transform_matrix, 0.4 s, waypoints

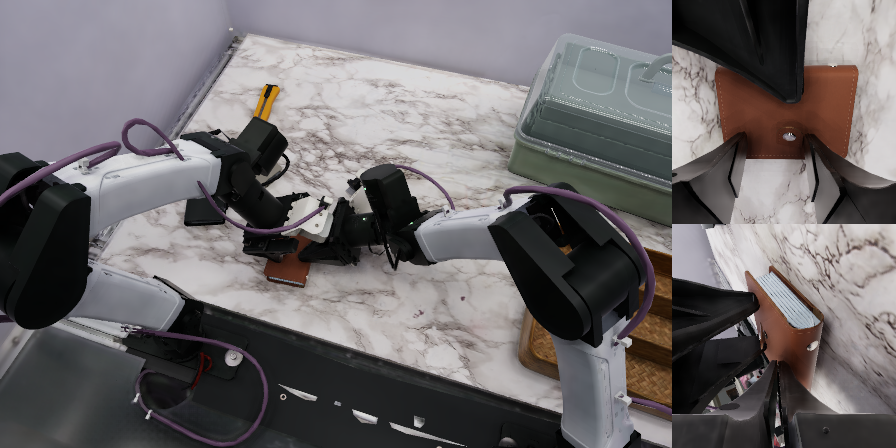R 205 164 31, -9 87 -49, 2 -49 -87, 0. L 203 205 40, 6 -50 -87, -100 -7 -3, 44. Camera -119 0 714, 49 16 -85, 30 -95 -1
right matrix: 0.996 0.024 -0.087 0.205 0.088 -0.492 0.866 0.164 -0.022 -0.870 -0.492 0.031; gripper: 0.000
left matrix: 0.050 -0.997 0.062 0.203 -0.865 -0.074 -0.496 0.205 0.499 -0.029 -0.866 0.040; gripper: 0.044

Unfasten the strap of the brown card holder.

right matrix: 0.997 0.017 -0.080 0.206 0.078 -0.482 0.873 0.167 -0.024 -0.876 -0.481 0.025
left matrix: 0.065 -0.998 0.023 0.193 -0.865 -0.068 -0.498 0.212 0.498 0.012 -0.867 0.048; gripper: 0.046
